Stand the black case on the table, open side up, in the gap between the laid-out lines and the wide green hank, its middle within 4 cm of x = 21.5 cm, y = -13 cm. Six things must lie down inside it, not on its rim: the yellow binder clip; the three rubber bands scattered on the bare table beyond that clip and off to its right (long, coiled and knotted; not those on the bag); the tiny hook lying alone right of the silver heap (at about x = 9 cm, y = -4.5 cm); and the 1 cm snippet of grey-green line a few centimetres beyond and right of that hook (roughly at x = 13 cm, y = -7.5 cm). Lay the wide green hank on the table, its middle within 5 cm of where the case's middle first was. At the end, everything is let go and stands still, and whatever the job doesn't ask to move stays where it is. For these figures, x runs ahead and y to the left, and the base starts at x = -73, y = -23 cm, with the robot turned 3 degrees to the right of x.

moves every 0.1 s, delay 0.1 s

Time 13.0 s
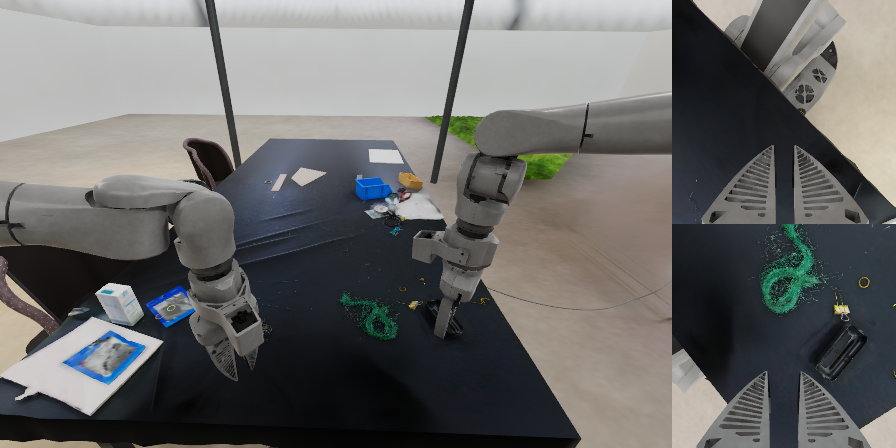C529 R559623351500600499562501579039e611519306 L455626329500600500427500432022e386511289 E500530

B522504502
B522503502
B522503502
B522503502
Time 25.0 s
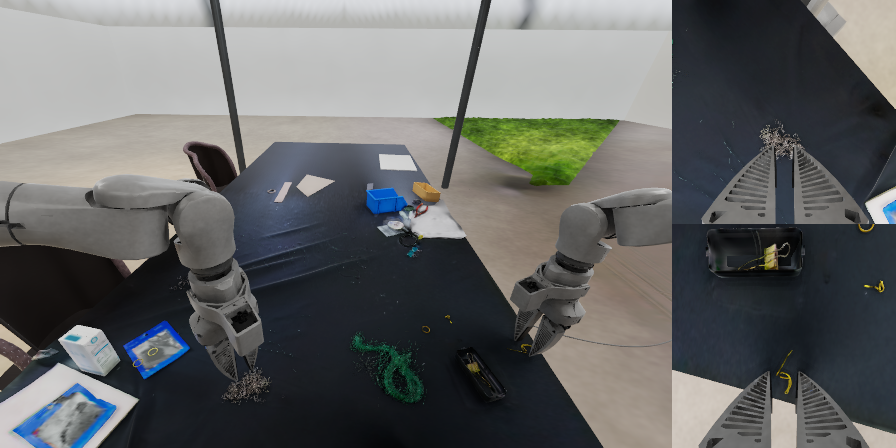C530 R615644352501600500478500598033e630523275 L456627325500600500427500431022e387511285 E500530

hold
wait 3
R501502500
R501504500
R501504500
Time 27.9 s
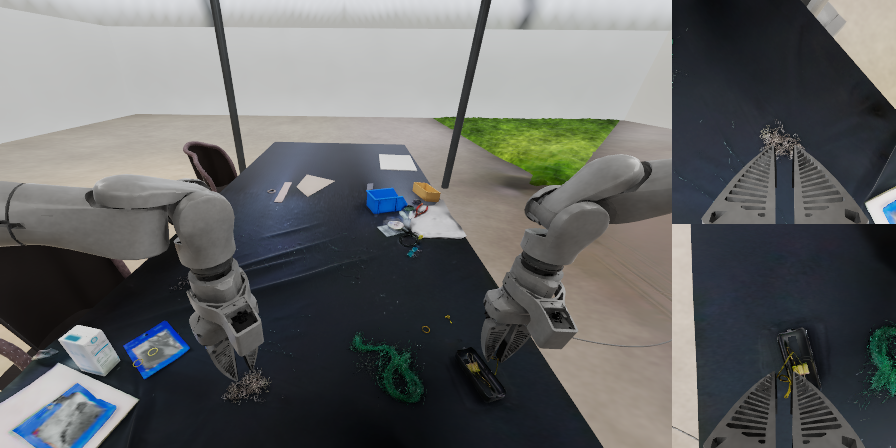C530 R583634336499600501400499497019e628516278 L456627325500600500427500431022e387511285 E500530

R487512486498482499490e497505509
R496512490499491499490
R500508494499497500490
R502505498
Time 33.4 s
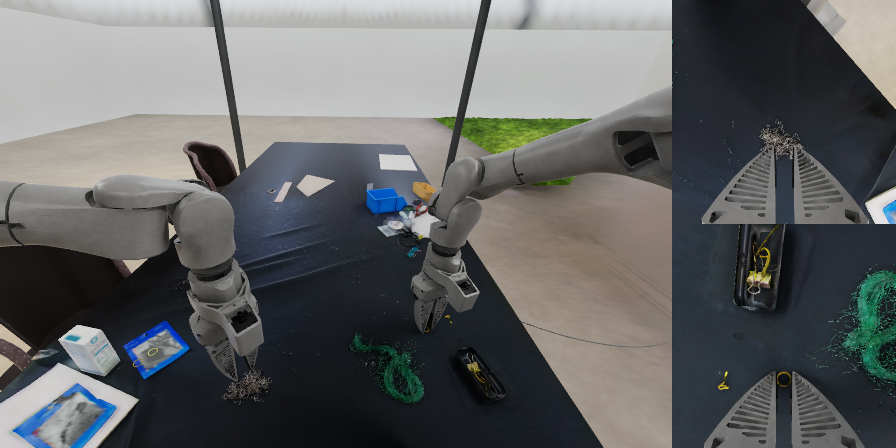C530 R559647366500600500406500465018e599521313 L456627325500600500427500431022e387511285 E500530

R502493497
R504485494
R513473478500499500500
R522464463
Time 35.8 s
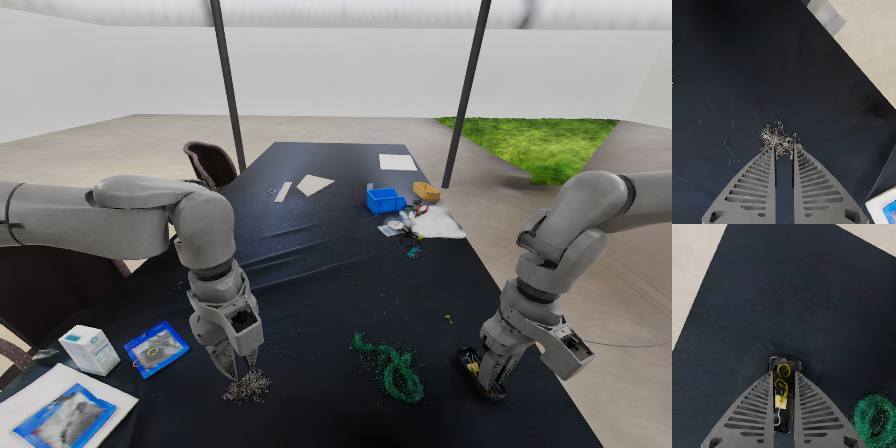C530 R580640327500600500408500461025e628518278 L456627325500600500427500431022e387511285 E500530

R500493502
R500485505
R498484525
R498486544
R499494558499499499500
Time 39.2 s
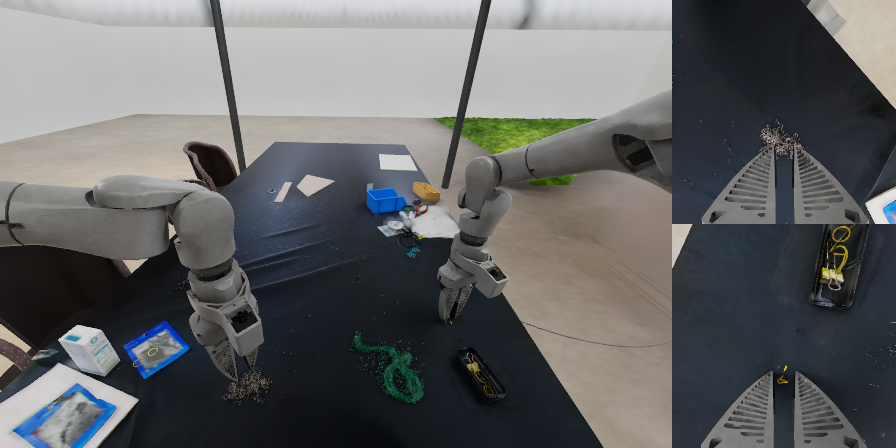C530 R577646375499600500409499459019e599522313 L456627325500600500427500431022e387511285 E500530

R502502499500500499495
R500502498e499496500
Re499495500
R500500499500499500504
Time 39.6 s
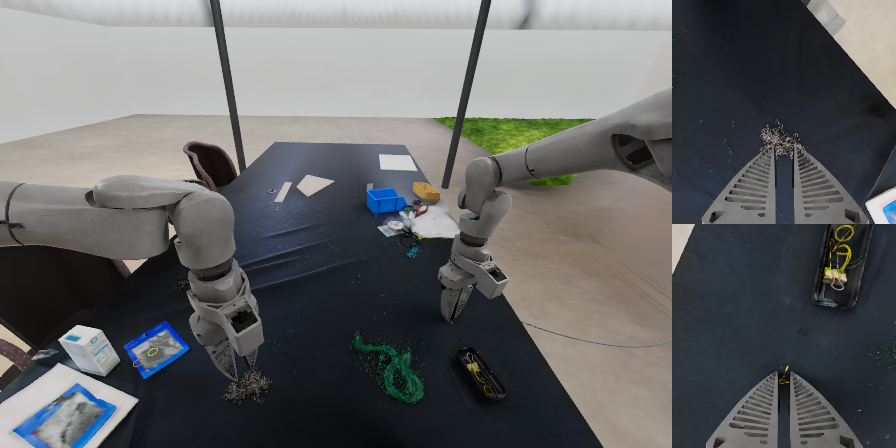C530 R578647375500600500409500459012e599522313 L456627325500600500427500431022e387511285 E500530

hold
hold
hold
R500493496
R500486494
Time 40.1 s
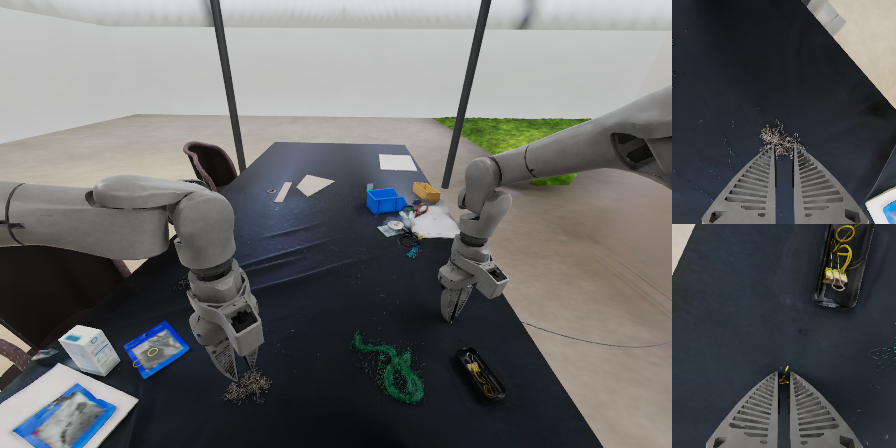C530 R578646375500600500409500459012e600520313 L456627325500600500427500431022e387511285 E500530

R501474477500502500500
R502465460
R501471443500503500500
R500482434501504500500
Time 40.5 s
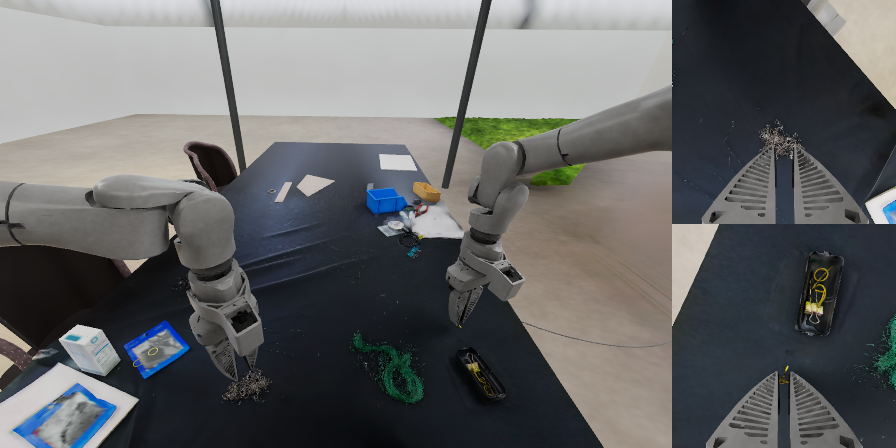C530 R578638362501600499408501460012e608513305 L456627325500600500427500431022e387511285 E500530

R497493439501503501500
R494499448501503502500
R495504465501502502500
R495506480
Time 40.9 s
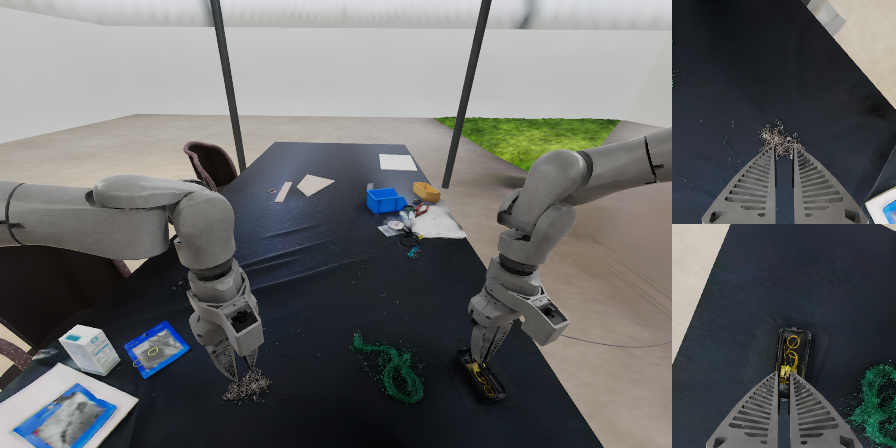C530 R579637337501600499407500464012e622510289 L456627325500600500427500431022e387511285 E500530

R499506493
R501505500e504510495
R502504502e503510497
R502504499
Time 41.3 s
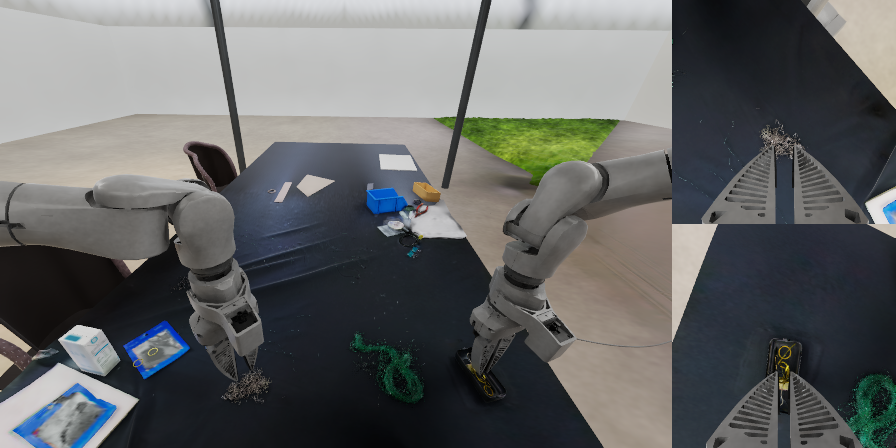C530 R578639333499600500406499465012e624513285 L456627325500600500427500431022e387511285 E500530

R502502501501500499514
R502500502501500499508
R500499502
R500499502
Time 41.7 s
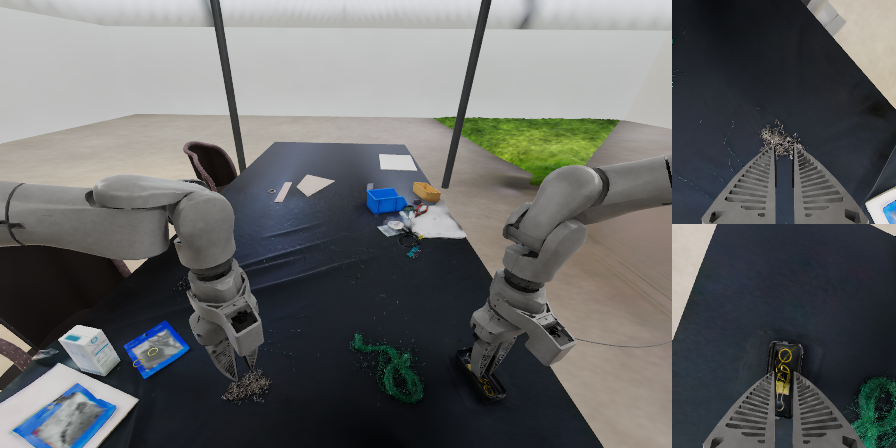C530 R579640333500600500406500465021e625514285 L456627325500600500427500431022e387511285 E500530

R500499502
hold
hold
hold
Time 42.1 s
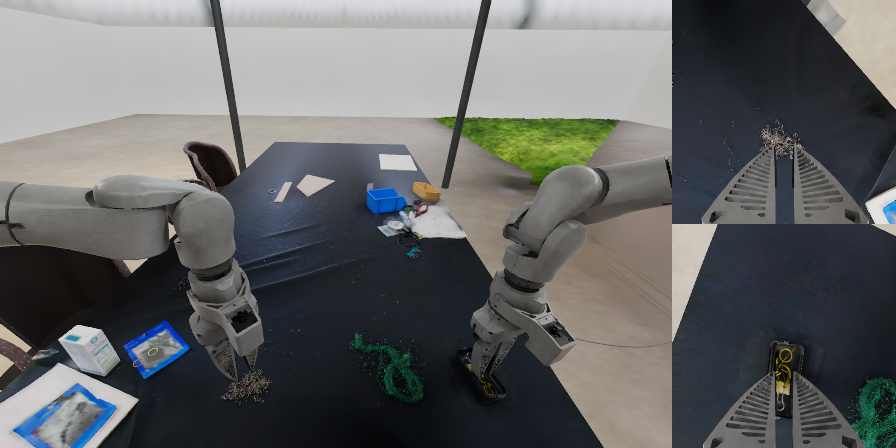C530 R579640333500600500406500465020e625514285 L456627325500600500427500431022e387511285 E500530

R499495502500501500500
R500491501500503500500
R501492503501507500540
R501497502500511500540
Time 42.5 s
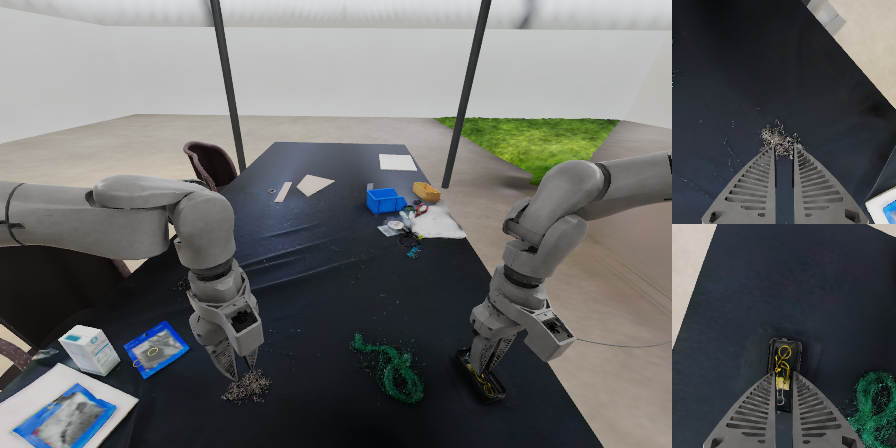C530 R578638333500600500405500469030e625513285 L456627325500600500427500431022e387511285 E500530

R501500501500508500524
R503501501500502500507
hold
R502501498
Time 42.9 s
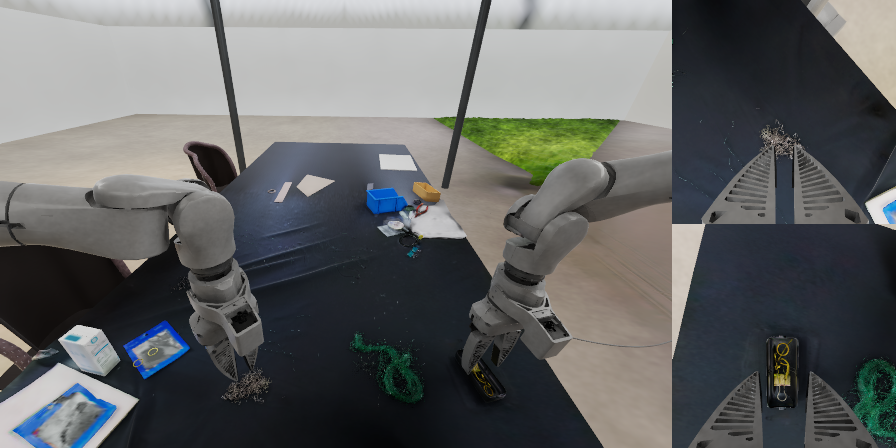C530 R578637334499600500403500477062e625513284 L456627325500600500427500431022e387511285 E500530

R502501498
R502501498
R502501498
R502501499
hold
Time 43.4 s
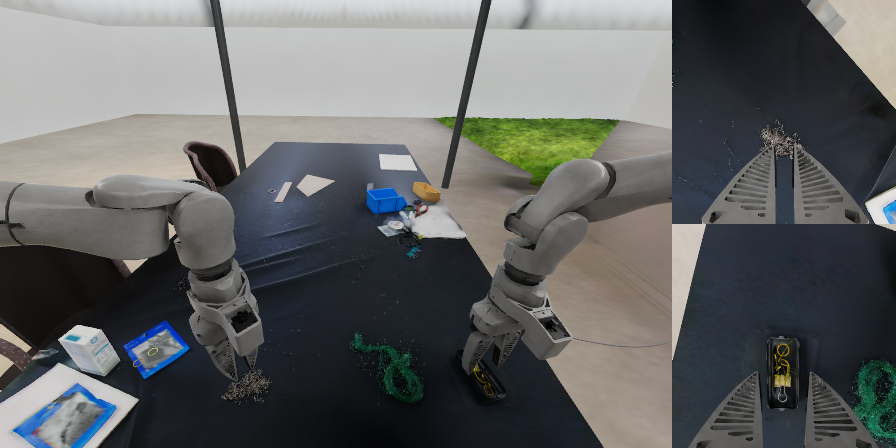C530 R578637334500600500403500476062e625513284 L456627325500600500427500431022e387511285 E500530

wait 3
R500506499
R500513498
R499516499
R499515500
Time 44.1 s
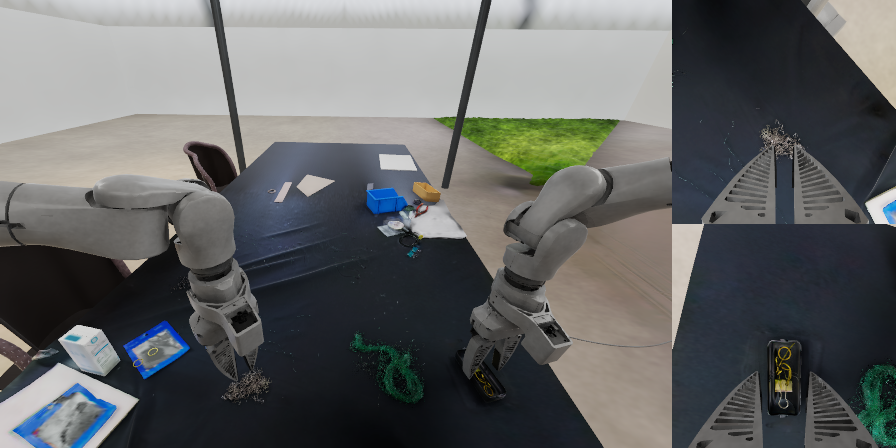C530 R579641333500600500403500476062e625514284 L456627325500600500427500431022e387511285 E500530

R499511502
R498507503
R498502504
R498499505
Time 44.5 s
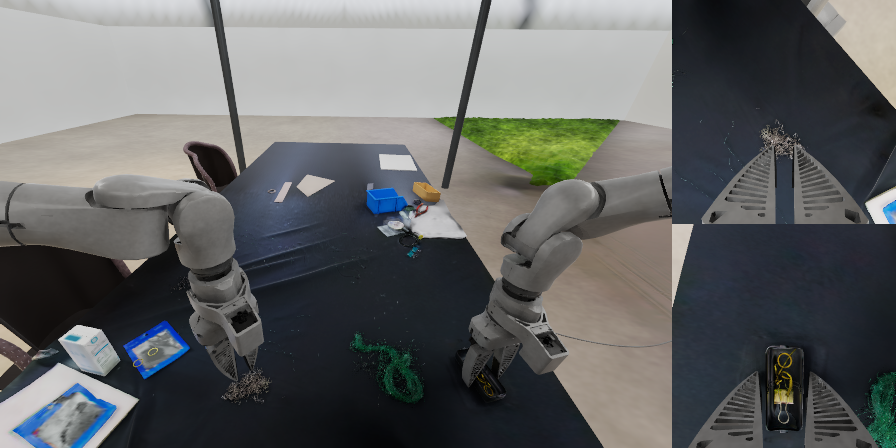C530 R579645332500600499403500476062e625516285 L456627325500600500427500431022e387511285 E500530

R498498505501501500480
R497498505501501500480
R497498505501500500493
R496497502500501501494e501505500
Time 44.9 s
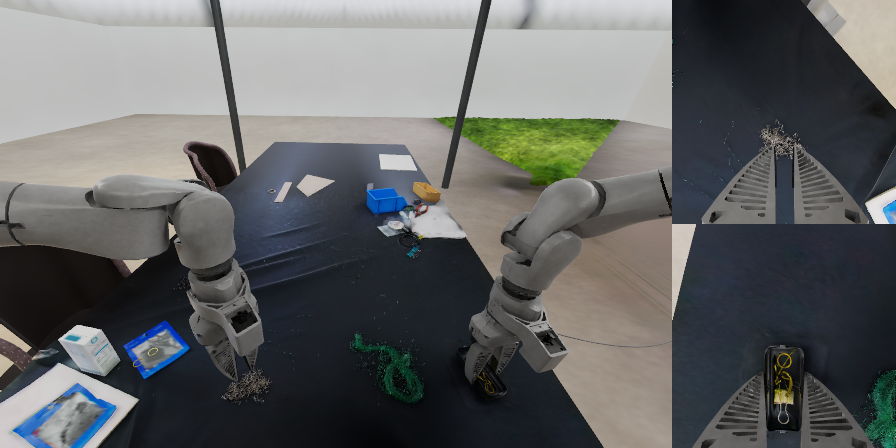C530 R580644333501600500403501476049e625516285 L456627325500600500427500431022e387511285 E500530

R496497502501501501494e501505499
R497499499500501501494
R498499500500500500504
R498499502
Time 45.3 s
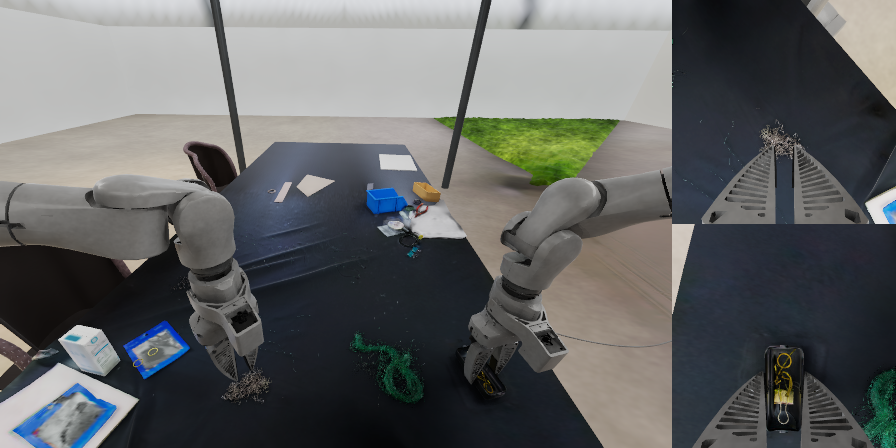C530 R579644333501600500403500476049e625517285 L456627325500600500427500431022e387511285 E500530

R498499502
R497499501
R498499501
R498499501
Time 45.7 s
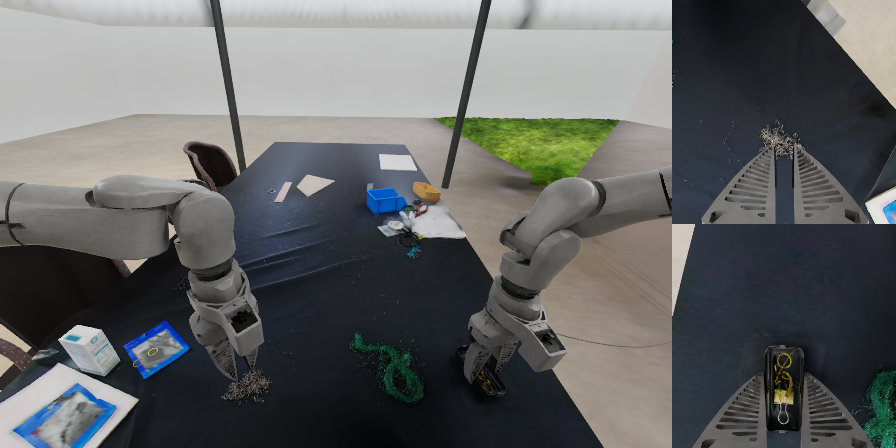C530 R579644333501600500403501476049e625516285 L456627325500600500427500431022e387511285 E500530

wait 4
R498494502
R496488502
R483480505500502500500
R470475508500503500500
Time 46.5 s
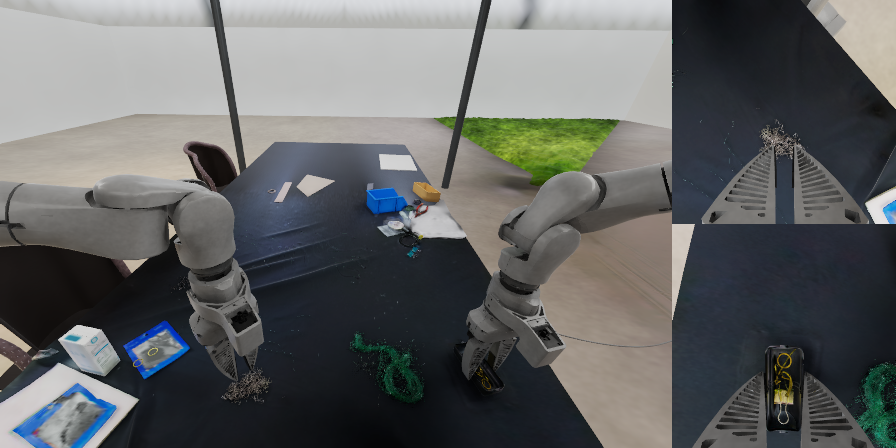C530 R576641334500600500403500478049e624515286 L456627325500600500427500431022e387511285 E500530

R456484515501503500500
R447494517501504500500
R445502514499504499500
R445504514499504498500
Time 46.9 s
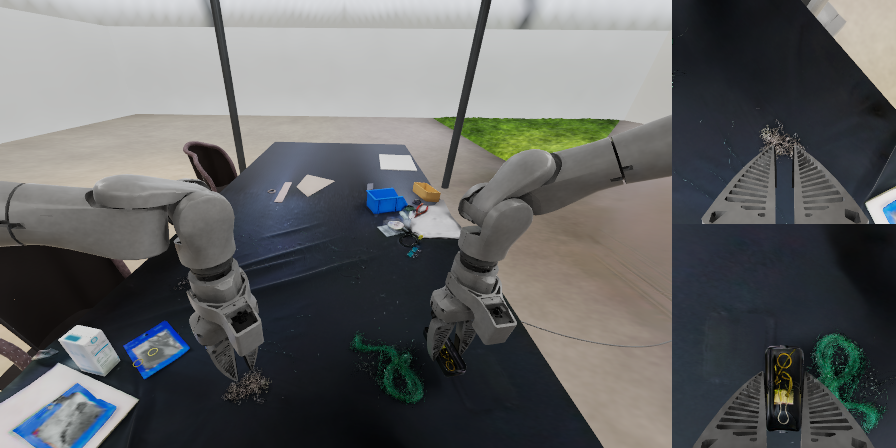C530 R556634339499600501401499484049e616510297 L456627325500600500427500431022e387511285 E500530

R445505514500504498500e463507537
R445505513500504499500e463512533
R445506511499505500500
R444505514499505499500
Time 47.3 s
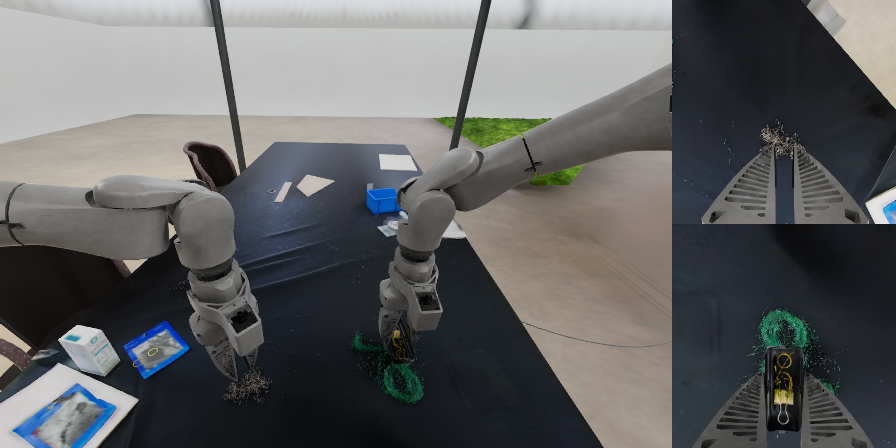C530 R532634345500600501400500491049e599511312 L456627325500600500427500431022e387511285 E500530

R444504515499505499500
R443504514500504499500
R448508513500504499500
R453512511500504500500
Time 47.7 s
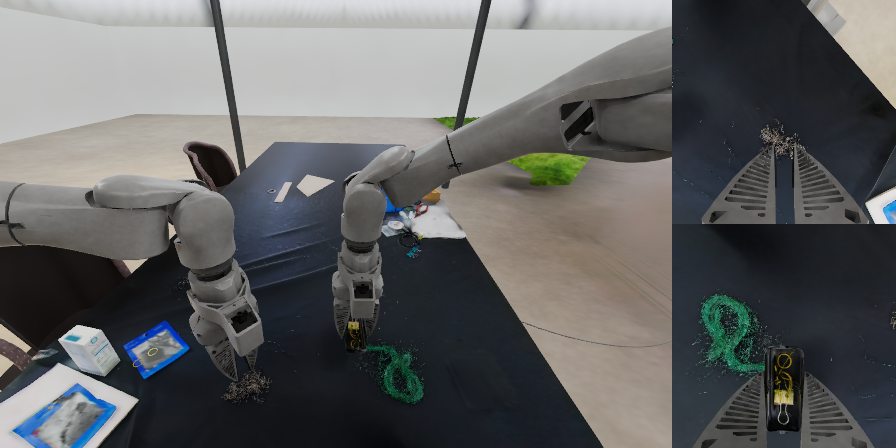C530 R509634352500600501400500499049e581516321 L456627325500600500427500431022e387511285 E500530

R467513507
R479513503
R491508501
R497503499
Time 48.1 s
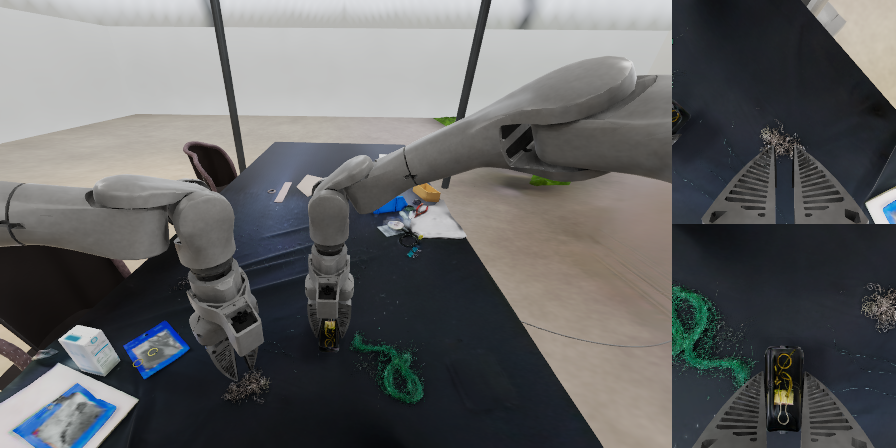C530 R497638354500600501400500502049e569521323 L456627325500600500427500431022e387511285 E500530

hold
hold
R500505499499501500500
R500509498
R500512498
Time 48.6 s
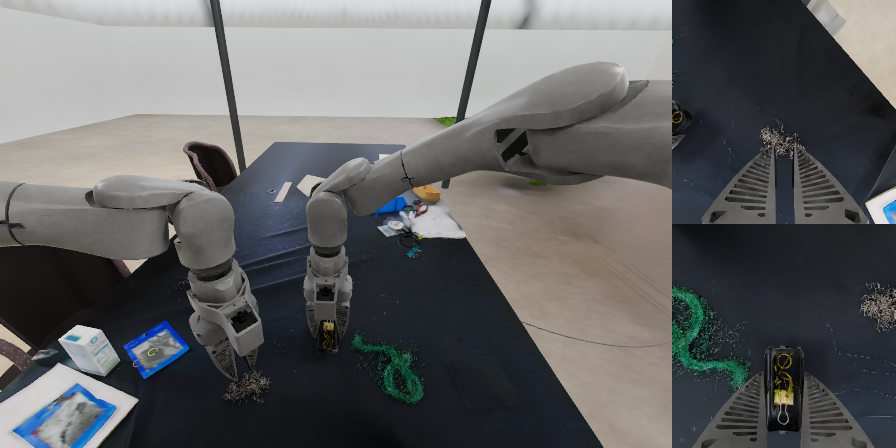C530 R496639354500600500400500503049e568523323 L456627325500600500427500431022e387511285 E500530

R501513500
R503511502
R504508502
R504505503
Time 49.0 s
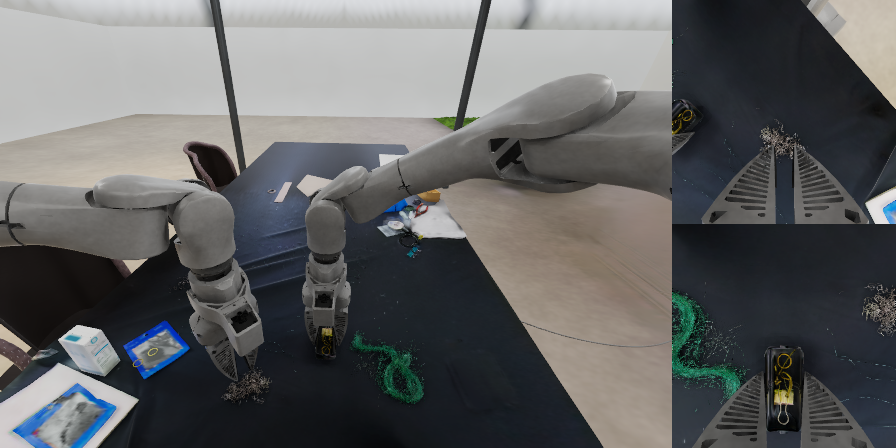C530 R495643353499600499400499503049e567525323 L456627325500600500427500431022e387511285 E500530

R504503503
R504503503500500499517
R504503503500500499517
R503503500500500499511e498496500
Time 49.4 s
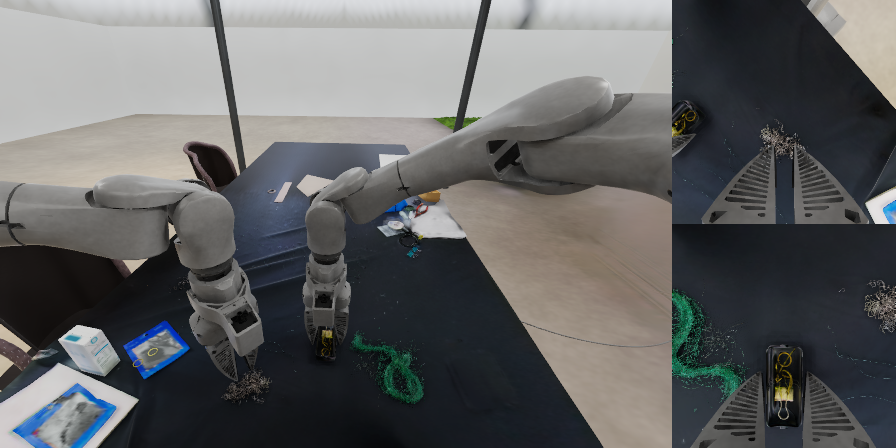C530 R495643354500600499400500503059e567525324 L456627325500600500427500431022e387511285 E500530

R503502500e499496500
R499498501
hold
hold
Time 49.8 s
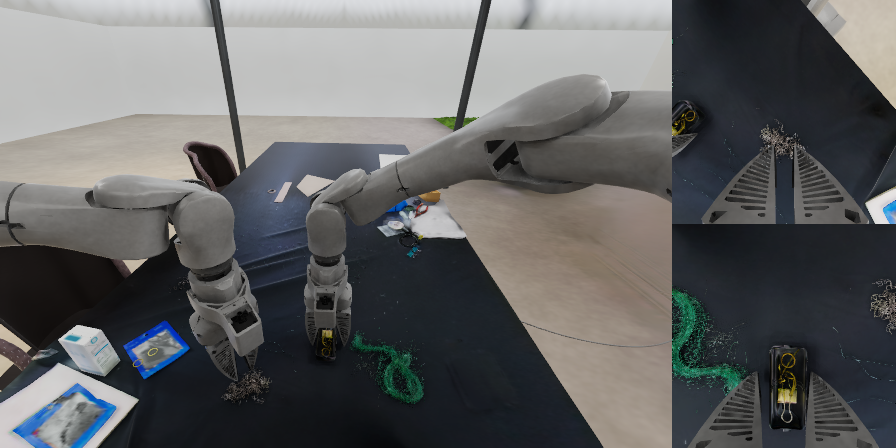C530 R496644354501600499400501503064e567525324 L456627325500600500427500431022e387511285 E500530

hold
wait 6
R501495500
R501489500501499500500
R503480499
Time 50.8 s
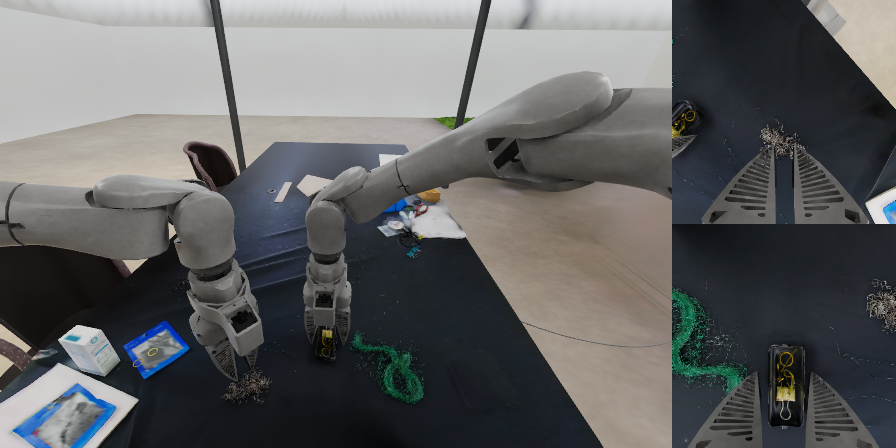C530 R496643354500600499400500503064e567523323 L456627325500600500427500431022e387511285 E500530

R504474498
R515480491
R527489484501499500500
R542496476501498500500
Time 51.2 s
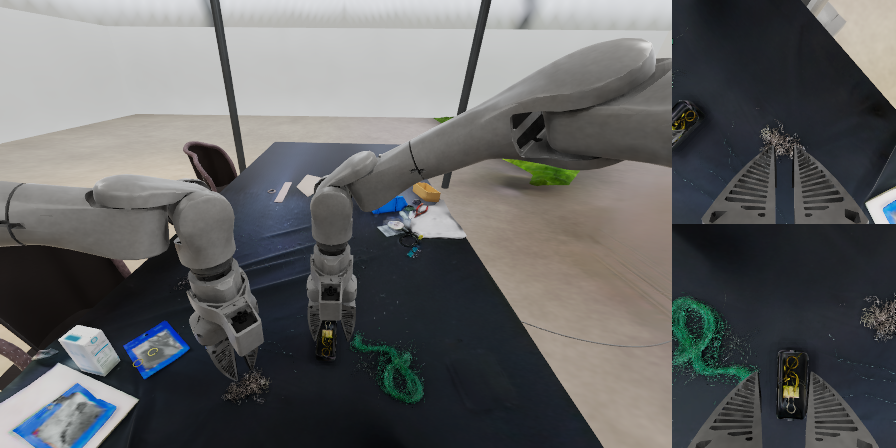C530 R500635349500600499400500501064e573517322 L456627325500600500427500431022e387511285 E500530

R550497471
R550501470501499500472
R546505473501498500472
R534514480501499501490
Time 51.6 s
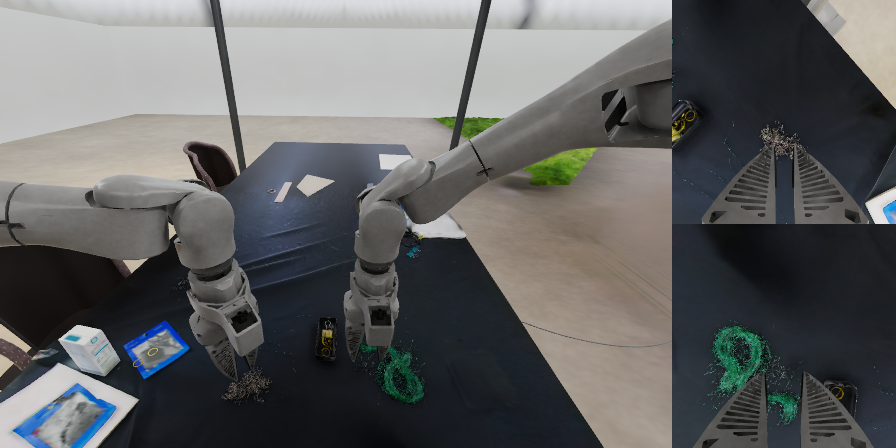C530 R520636337501600499400501498040e590510317 L456627325500600500427500431022e387511285 E500530

R523520487
R512517494501500500500
R504512498
R502507500e502509500
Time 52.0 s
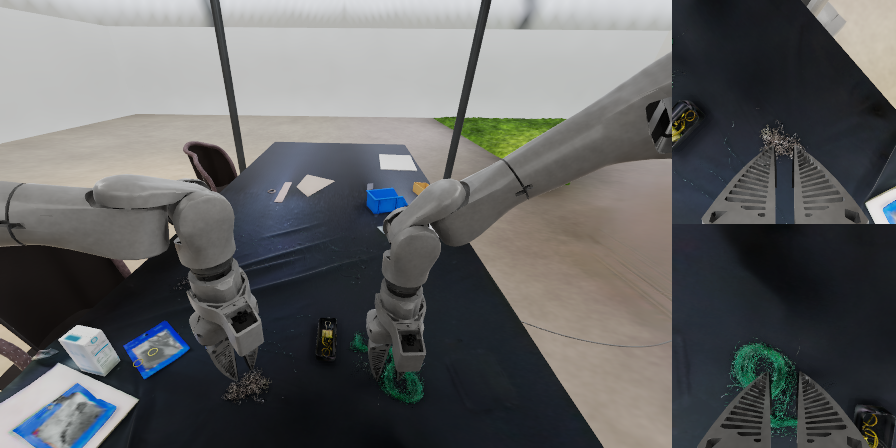C530 R528642332500600500400500497035e598511313 L456627325500600500427500431022e387511285 E500530

R502503501e503507499
R499501502
R499500503
R500500503
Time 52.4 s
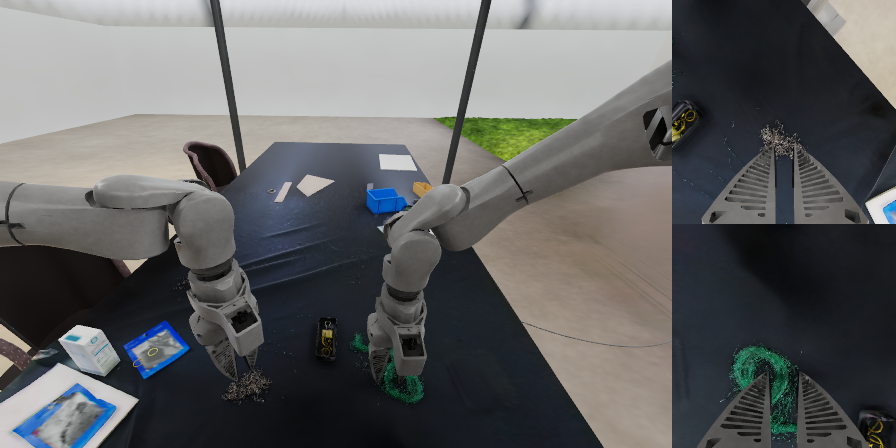C530 R529644331500600499400500497035e598513313 L456627325500600500427500431022e387511285 E500530

R500500503
R499500502
hold
hold
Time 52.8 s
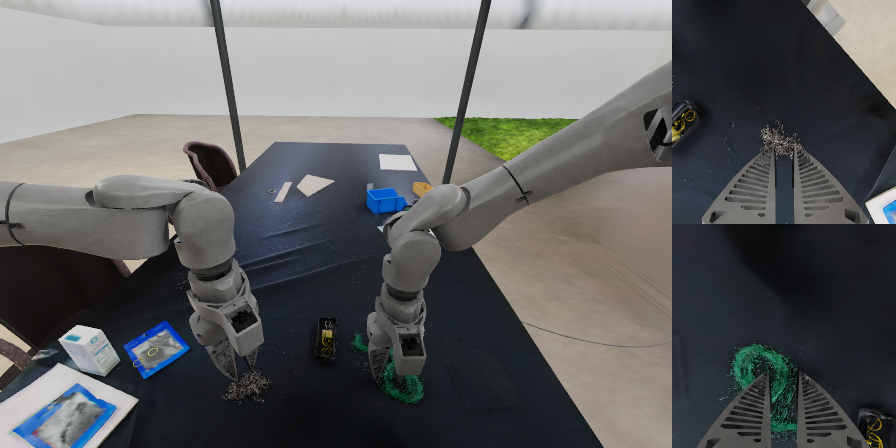C530 R528644332500600500400500497035e598513313 L456627325500600500427500431022e387511285 E500530

hold
R501503501
R502506500
R501506500
R502506499
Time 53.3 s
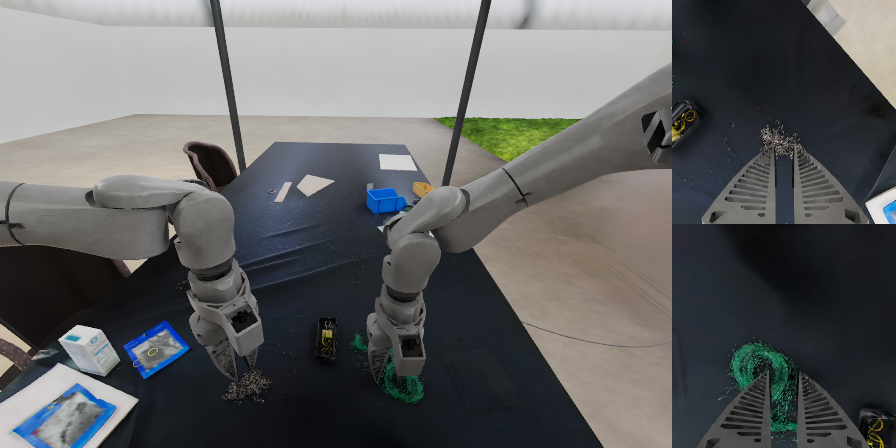C530 R528645332500600501400500497035e598514313 L456627325500600500427500431022e387511285 E500530

R502505499
R502505498
R502504499499500500472
R502503499499500500472
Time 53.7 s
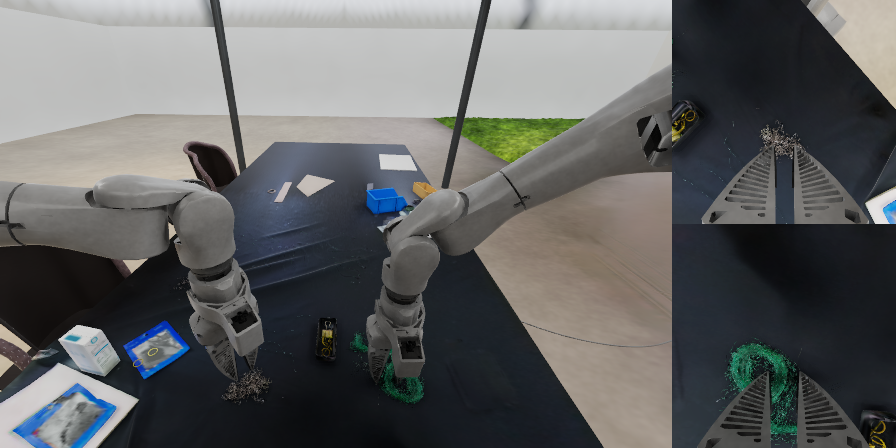C530 R528646332500600501400500497026e598515313 L456627325500600500427500431022e387511285 E500530

R502502497499500500492
R502502496
R502502496
R502502496
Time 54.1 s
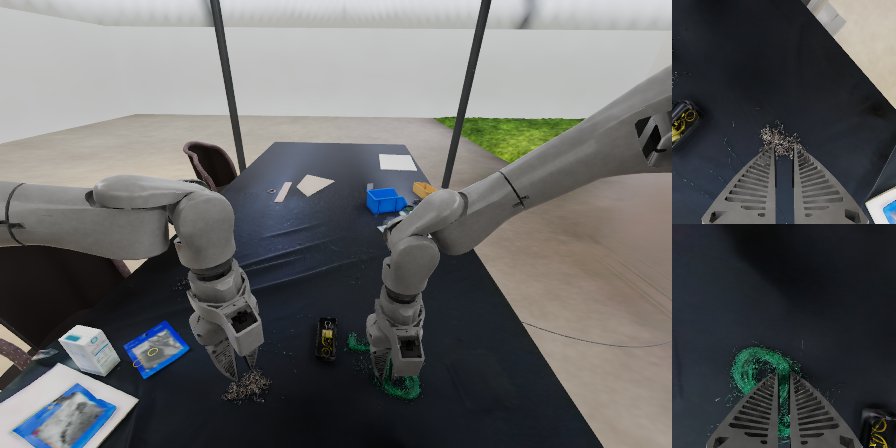C530 R528646333500600501400500497012e599515313 L456627325500600500427500431022e387511285 E500530

R502502497
R501501497
R501501497
R501501497
R501501497
R501501497
R501501497
R501501497
R501501497
R501501497
R503495497
R505489497
R519482497
R533479494
R549485495
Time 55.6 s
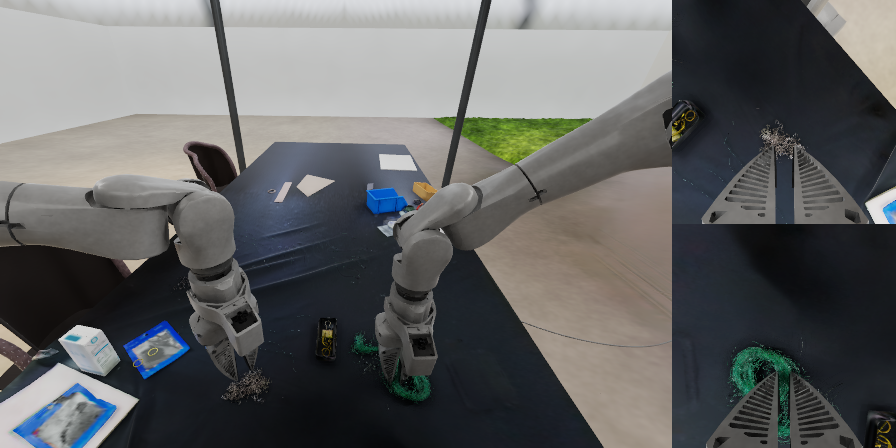C530 R534642330500600499400500497012e603512309 L456627325500600500427500431022e387511285 E500530

R559492494
R561495493
R560496494
R553504495e532523449
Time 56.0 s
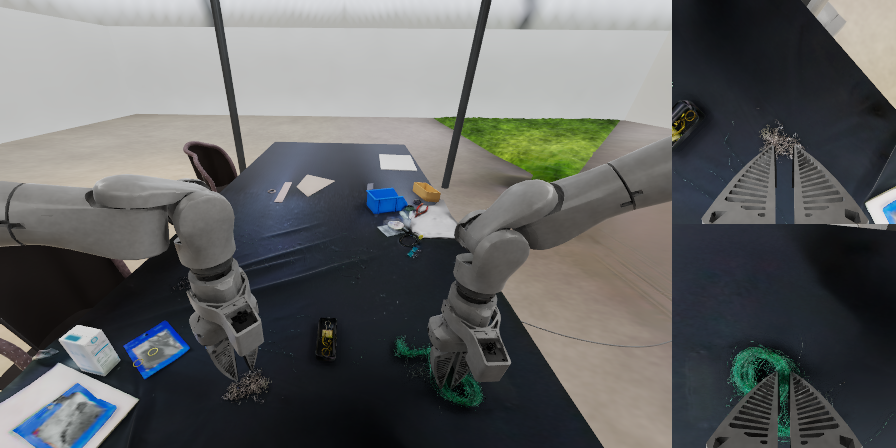C530 R560641326501600499400501496012e619511293 L456627325500600500427500431022e387511285 E500530

R545511498e524530455
R531513495
R518509498
R508505501
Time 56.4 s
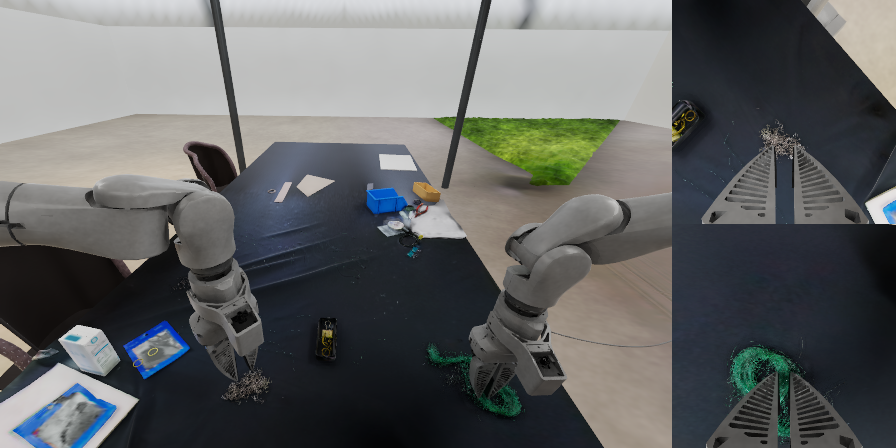C530 R577645324500600499400500497012e628519278 L456627325500600500427500431022e387511285 E500530

R503502501
R501501501501500500517e501506497
R500500501500500500517e501507498
R499499501500500500511
